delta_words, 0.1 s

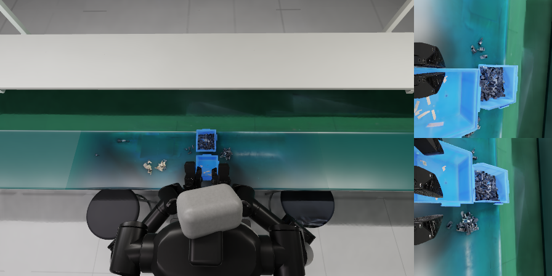R 41 1167 344, -3 71 71, 100 5 -1, 27. L -82 1210 365, 7 70 71, 100 -8 -2, 5. Camera 1297, -2 91 41, 100 2 0

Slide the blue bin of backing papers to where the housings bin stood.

R right 24 down 2 away 15 tipnear 3 ccw 1 open 1 L left 21 up 1 away 3 tipaway 0 close 5
